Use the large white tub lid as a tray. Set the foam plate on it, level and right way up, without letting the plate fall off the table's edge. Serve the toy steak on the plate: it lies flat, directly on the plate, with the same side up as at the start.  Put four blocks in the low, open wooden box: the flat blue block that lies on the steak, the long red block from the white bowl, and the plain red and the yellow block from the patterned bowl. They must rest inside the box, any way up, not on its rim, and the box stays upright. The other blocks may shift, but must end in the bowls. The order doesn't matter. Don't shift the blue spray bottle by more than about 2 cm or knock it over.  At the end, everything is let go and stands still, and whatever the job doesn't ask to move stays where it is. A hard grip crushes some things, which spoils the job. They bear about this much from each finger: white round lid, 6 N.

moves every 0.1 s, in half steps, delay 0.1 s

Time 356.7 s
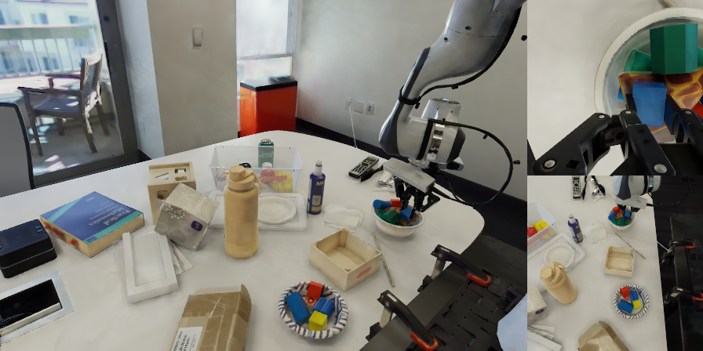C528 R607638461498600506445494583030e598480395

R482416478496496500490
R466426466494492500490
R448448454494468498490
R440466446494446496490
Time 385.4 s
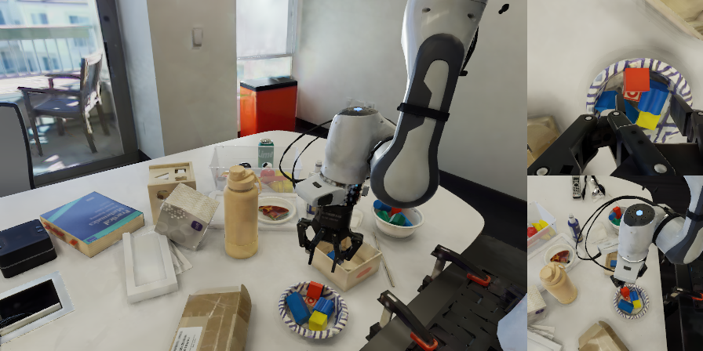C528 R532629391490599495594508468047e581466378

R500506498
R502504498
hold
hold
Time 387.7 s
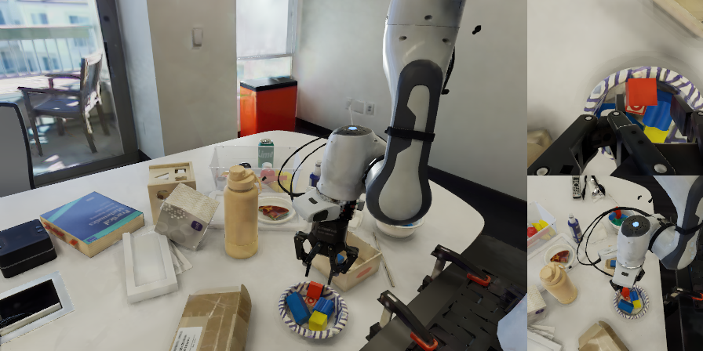C528 R531639391490599494594507467047e573474381

R496512498
R496510498
R496508496
R496516496
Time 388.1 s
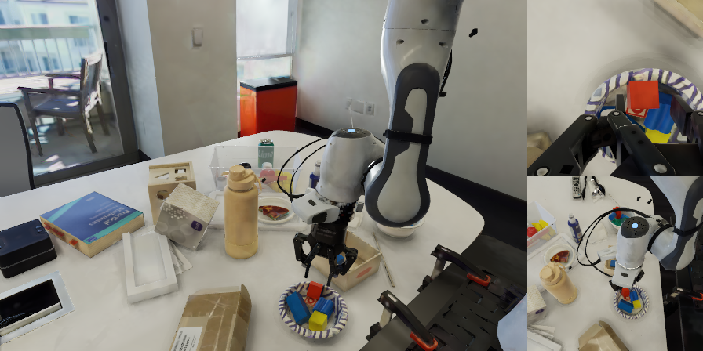C528 R531640391490599494594507466047e572475382

R496522496
R496526498
R496530498
R496528498
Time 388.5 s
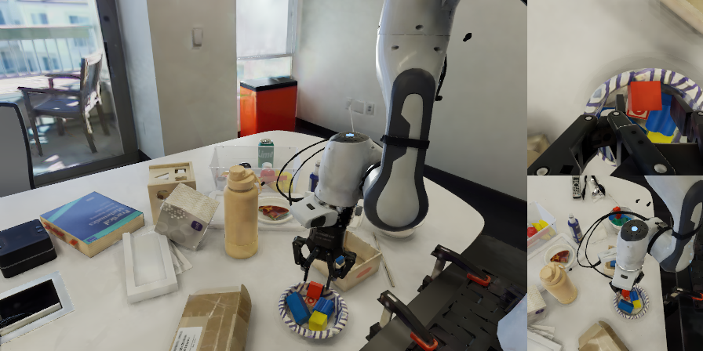C528 R530642391490599494594507466047e569477382

R496528500
R498520500
R498512500
R500506500
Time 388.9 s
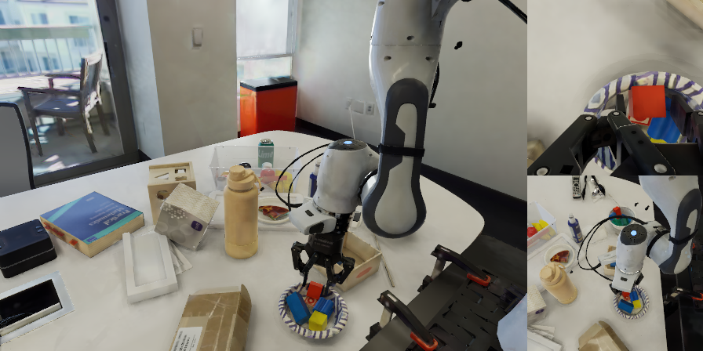C528 R530645390490599494594507466047e567480383

hold
R502500500500502500460
R500500500500502500460
R500500500500500500460
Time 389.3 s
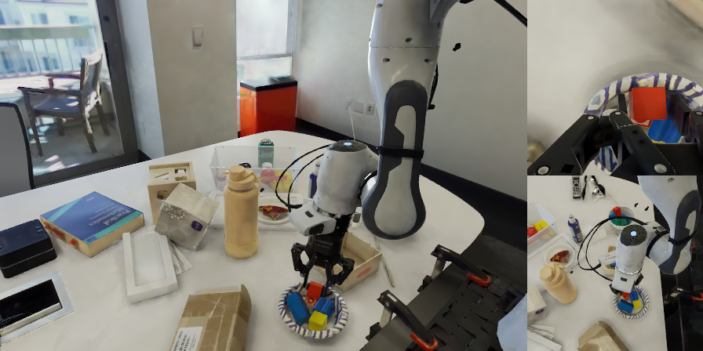C528 R530646390490599494594507466039e566480383

R500500498500500500466
R500500498500500500472
R500500498500500500472
R502500498500500500472
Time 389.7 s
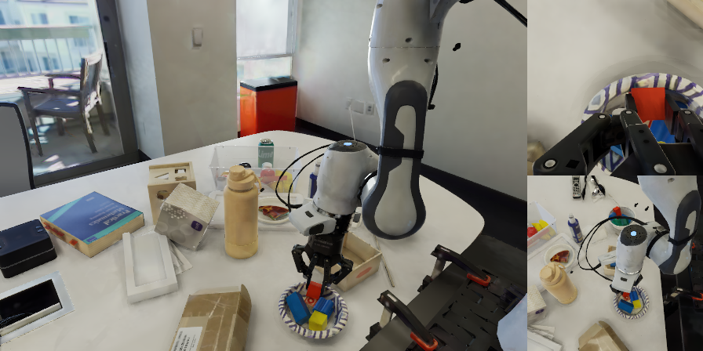C528 R530646391490599494594507466029e566480383

hold
hold
hold
hold
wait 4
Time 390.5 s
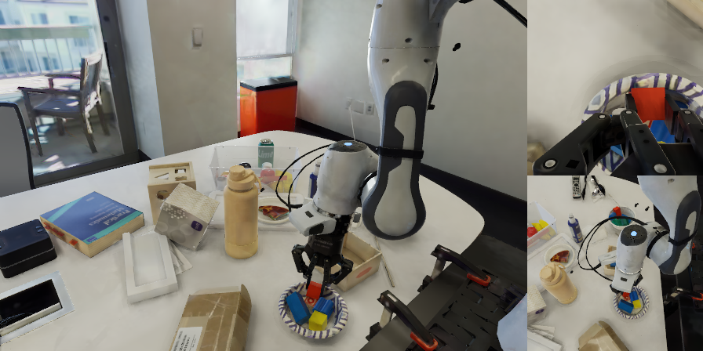C528 R530646390490599494594507466029e566480383

R502478498
R502456498
R502420498
R502386502
R518372518502500498490
R534372534504502496490
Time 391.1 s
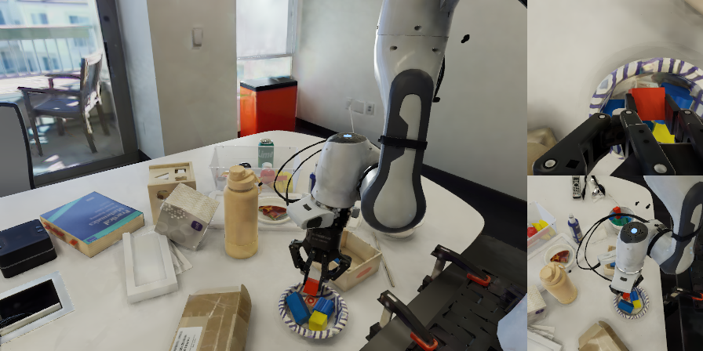C528 R527639389489599493593508465029e572475382

R558396558504520490490
R571420571504540486490
R585442591504554484490
R591456603504564482490
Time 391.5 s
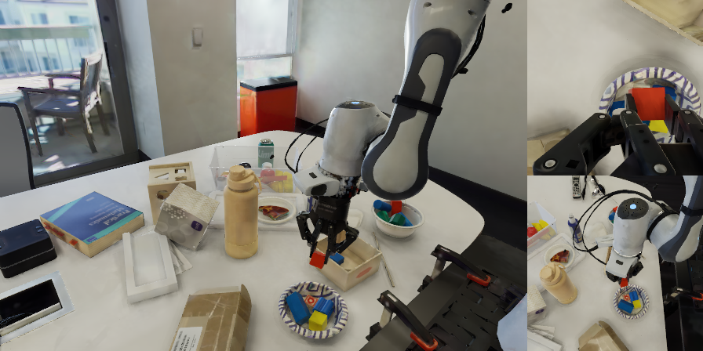C528 R533627397490599495588506453029e585465379

R583466599504566482490
R573470595504564484490
R557482578504550486490
R545492566504536488490
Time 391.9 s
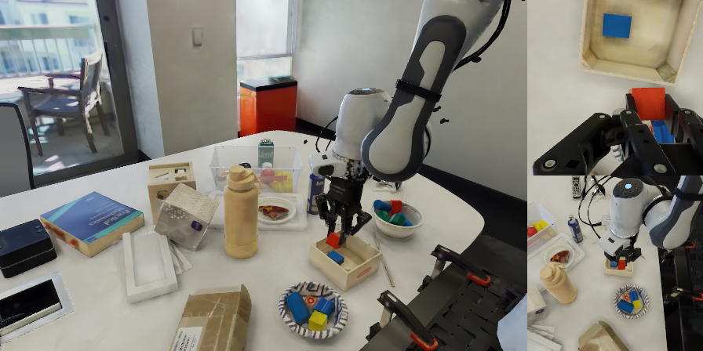C528 R544624410496600498569502428029e589462377

R532514546502522490490
R522534534502512492490
R510550520500506494490
R502562516
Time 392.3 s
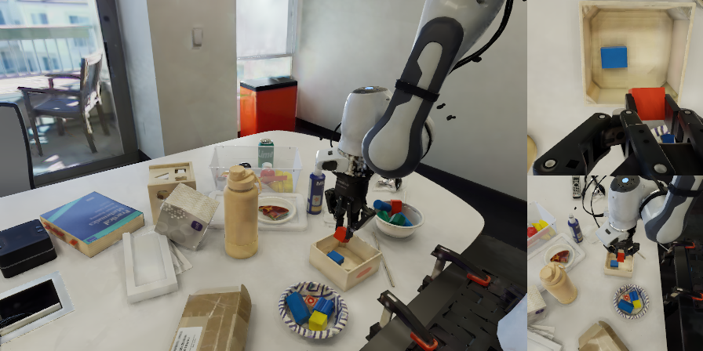C528 R549626416499600500560500420029e589463378

R496564514
R496566516
R494566512
R490566506
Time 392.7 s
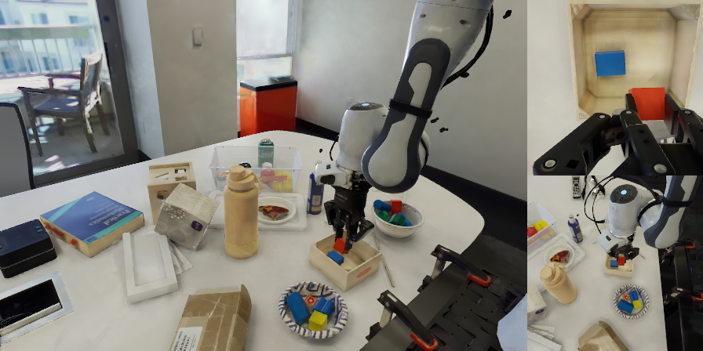C528 R549634415500600499559499419029e584469383

R488562504
R488556502
R492548506
R496540508
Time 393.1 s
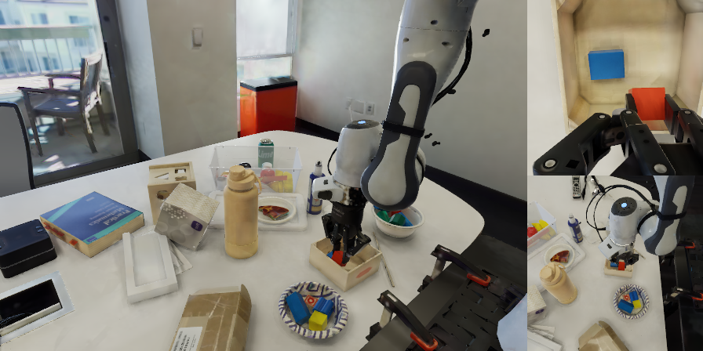C528 R548643413500600499559499419029e578476386

R498526512
R498514514
R498506516502500500514
R496502516502500500512
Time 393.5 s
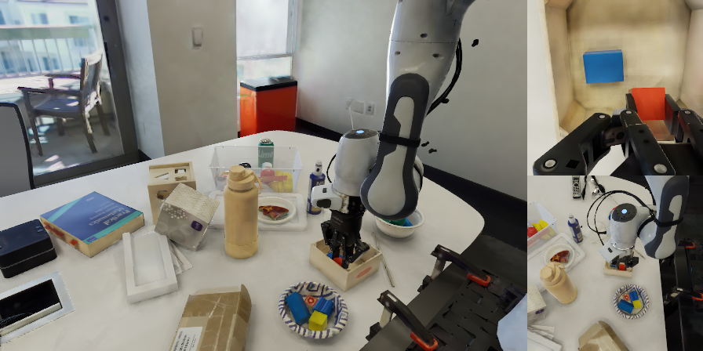C528 R548647413500600499559499419029e575480388

R498500512502500500512
R500502506500500500506
hold
hold
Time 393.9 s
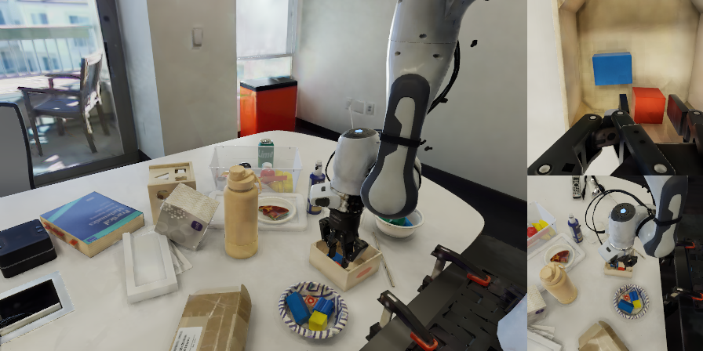C528 R548647414500600500559500420041e575480388

hold
hold
hold
hold
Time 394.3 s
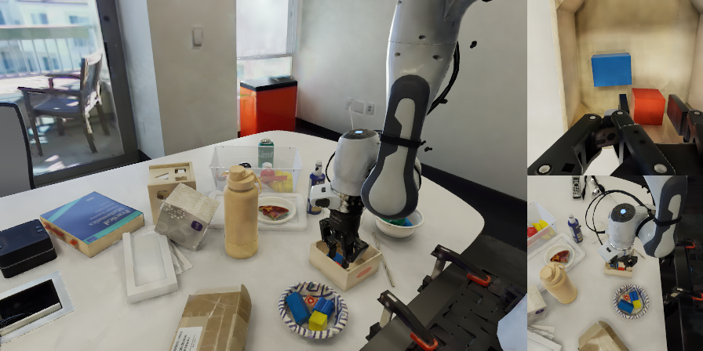C528 R548647414500600500559500419041e575481389

hold
hold
R496498498
R498498498
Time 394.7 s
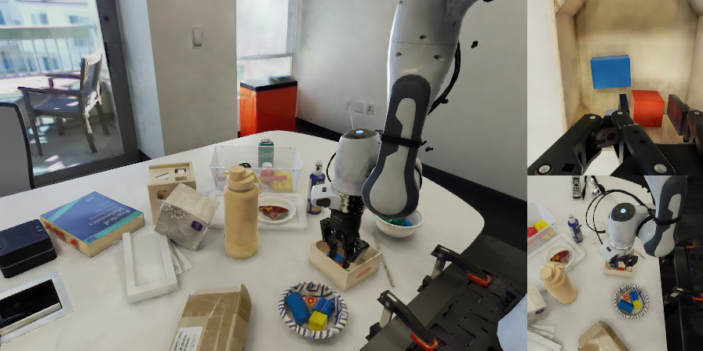C528 R548647414500600500559500419041e575481389

hold
hold
hold
R504476500
R508456500
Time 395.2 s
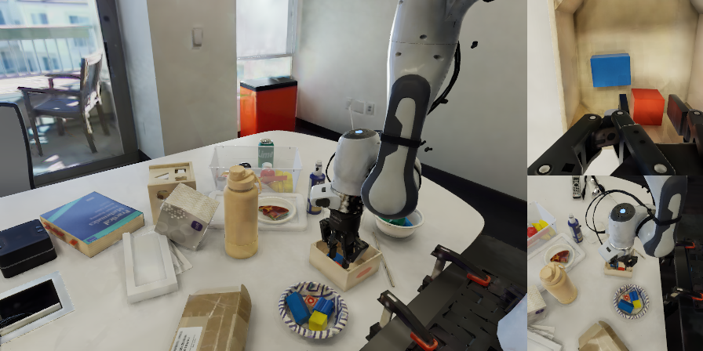C528 R548647414500600499559500419041e576480389

R512424500
R516398498
R516394490
R516398484
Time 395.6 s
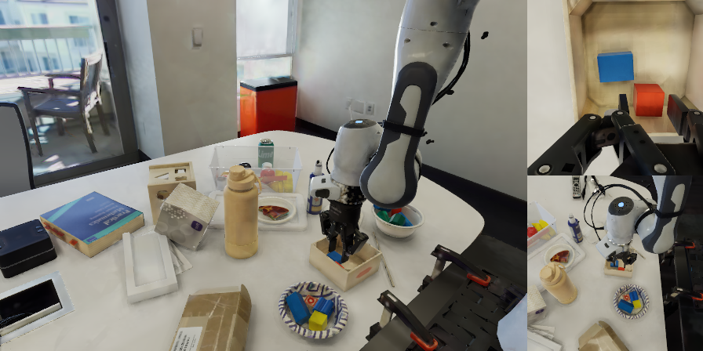C528 R548640416499600499558500419041e580475387

R498418460504500498534
R481436438506504498534
R453458406512512500532
R453472414512514500522
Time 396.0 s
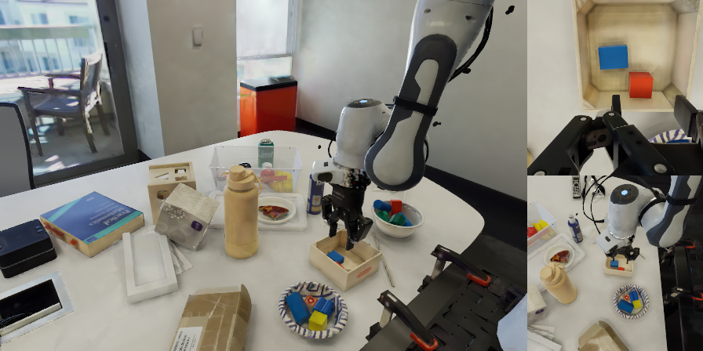C528 R547630413500600501558501418058e584467380

R439480405516518502513
R451480426514516502500
R437482411518522504500
R421482395522526504500
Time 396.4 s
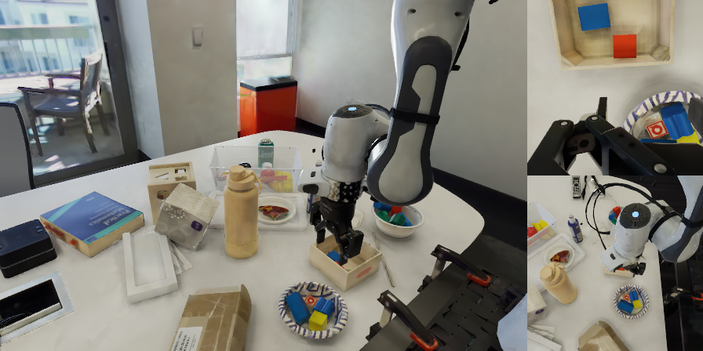C528 R538630400501600506552505415076e570465369

R413488385524530506500e378502319
R405494377526534506500e384512299
R411506389522526506500e403522329
R425518407516518506500e423530367
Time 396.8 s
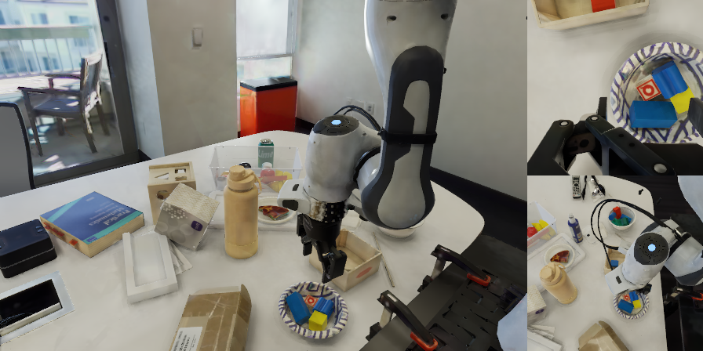C528 R527628386502599515542513410076e556464351

R450526448510512506500
R472528488508508504500
R486520518506508504500
R490512524506506504500
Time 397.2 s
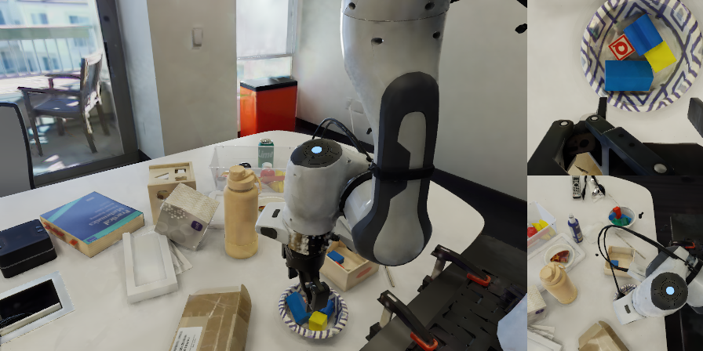C528 R520632373502598519539516409076e549467337

R490504518504506506500
R492500514504504506500
R492498512504504506500
R494498510504504506500
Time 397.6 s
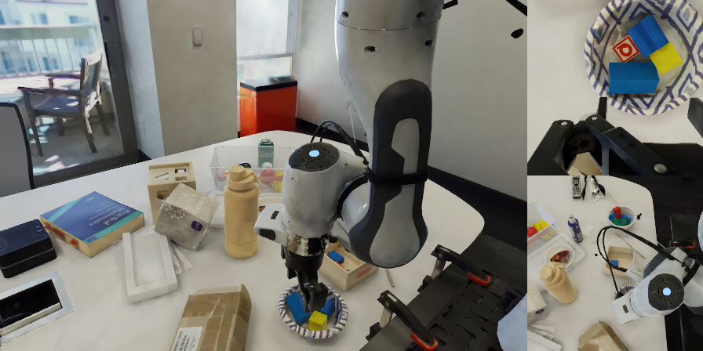C528 R519633375502598519538517409076e547469337

R496500508
hold
hold
hold
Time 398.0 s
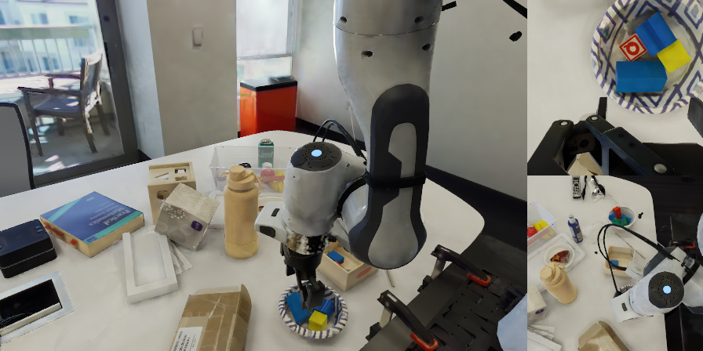C528 R518633376500598521536519409076e546470336

hold
hold
hold
hold
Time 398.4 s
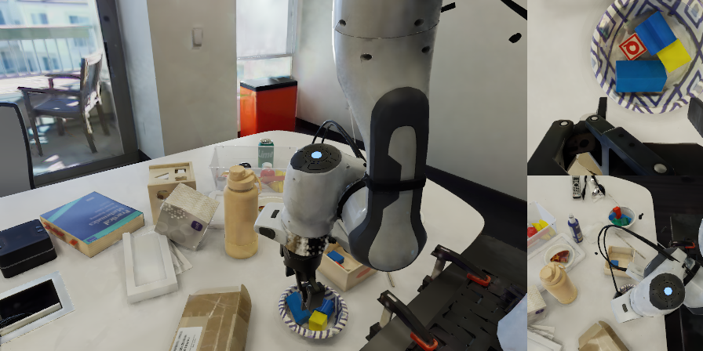C528 R518633376500598521536520409076e545471335

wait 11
R498516504
R496536508
R496554512
R496572516500498500500
R494574516
R494570514
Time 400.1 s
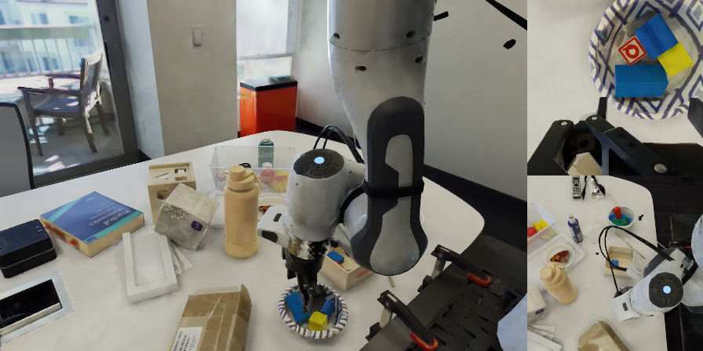C528 R519637377500598521536520409076e543473336

R492554510
R490538506
R490528504
R490522504
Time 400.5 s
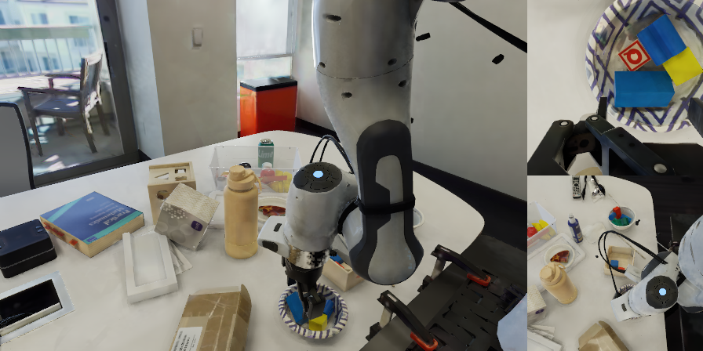C528 R519642378500598521537520409076e539479336

R492520502
R492520502
R494524504
R496526506
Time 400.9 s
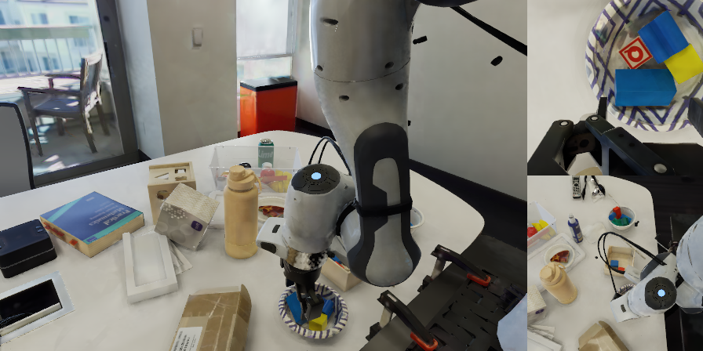C528 R518643378500598521537520409076e538480337

R498526506
R500524506
R500522506
R498520504
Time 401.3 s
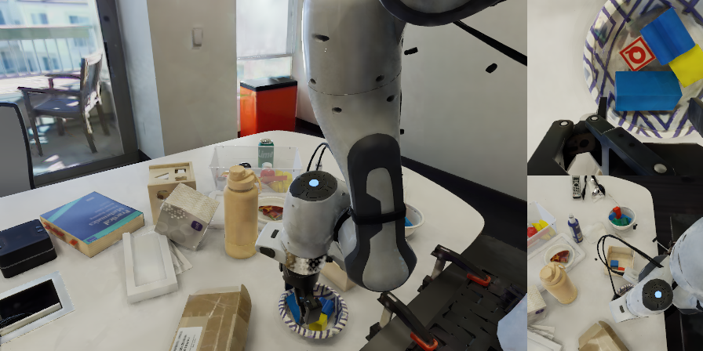C528 R518646379500598521537520409076e536483337

R498514504
R498508502
R500504500
hold
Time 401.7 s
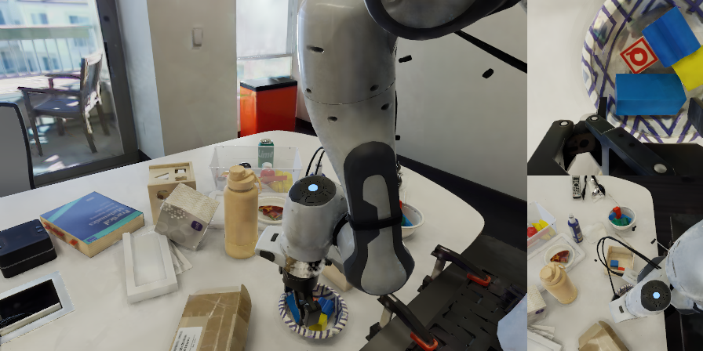C528 R518648379500598521537520409076e535486338

R502500500500500500460
R502500500500500500460
R502500500500500500460
R502500500500500500460
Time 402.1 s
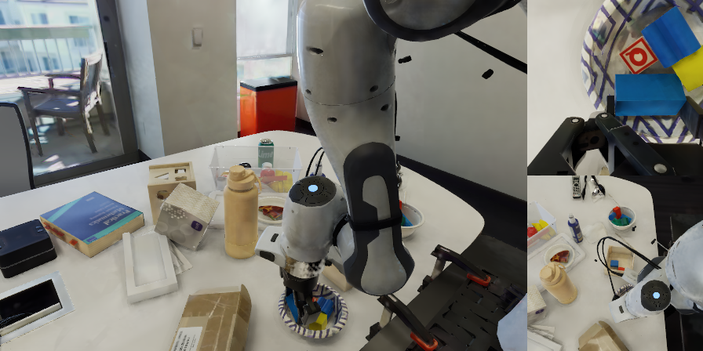C528 R518649379500598521537520409061e535486338

R502500500500500500460
R502500500500500500460
R502500500500500500460
hold
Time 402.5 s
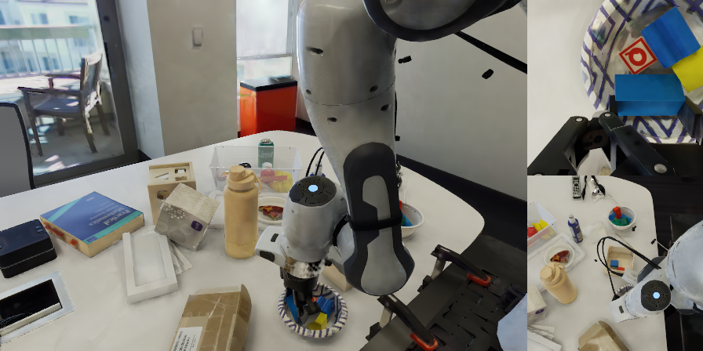C528 R518648379500598521537520409058e535485338

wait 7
R502480498
R504460496
R504450498500504500490
R504440500500506500490
R504446506500524500490
R508454508500540500490
R508466514498562500490
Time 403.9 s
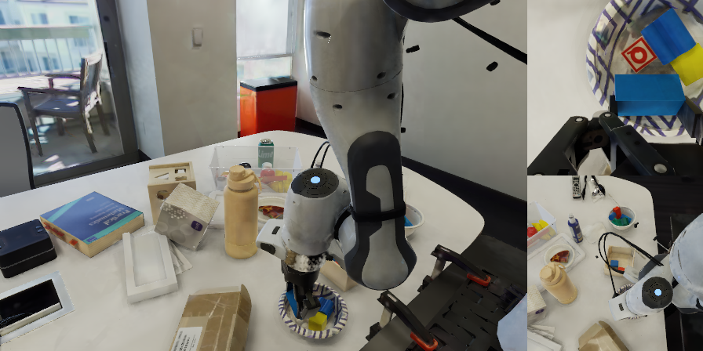C528 R518645380500598521531520407058e537482338

R508474514496576502490
R506480516496586502490
R500480522496590504490
R496482524496590504490
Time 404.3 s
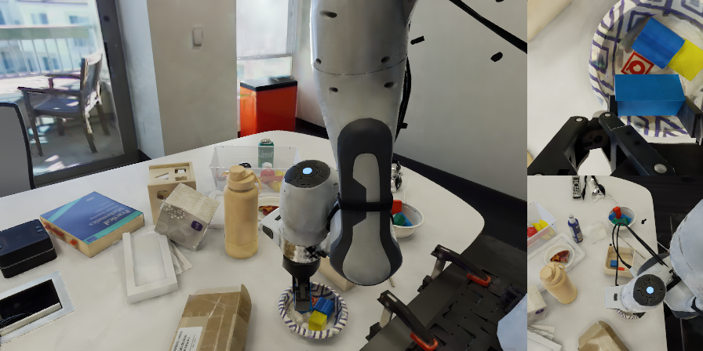C528 R520643383506598520494520402058e540479341

R494482522496590504490
R494484518496584504490
R492484514496576502490
R492486506496562502490
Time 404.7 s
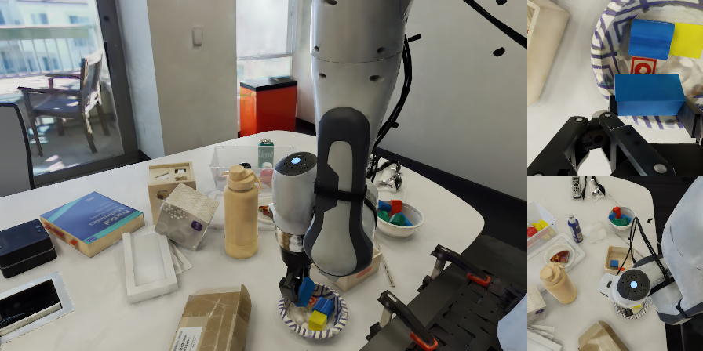C528 R521643388511598516452519415058e541478345

R492486502496552502490
R492492500496538500490
R494498500496526500490
R492508498496514500490
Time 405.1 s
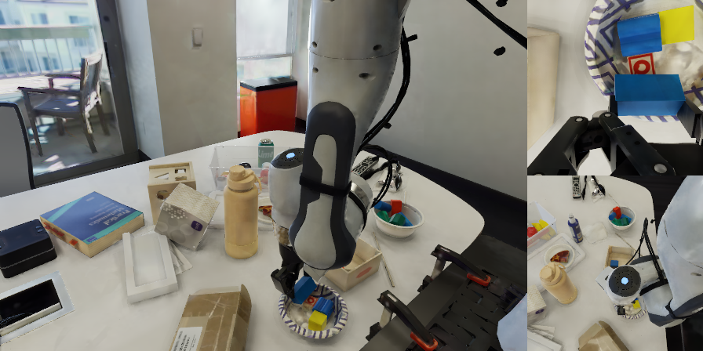C528 R521643389513598513432518429058e542478347

R492516496496508498490
R492516496496504498490
R492512498
R490506498
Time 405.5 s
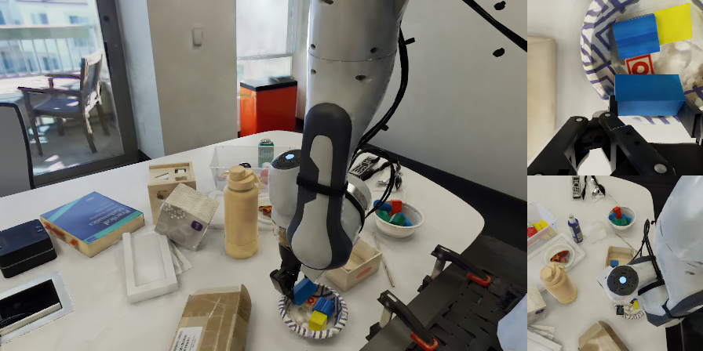C528 R521645389513598512429517432058e542479349

R490502498
R490500498498502498514
R490498498498502498514
R494498498498500498514
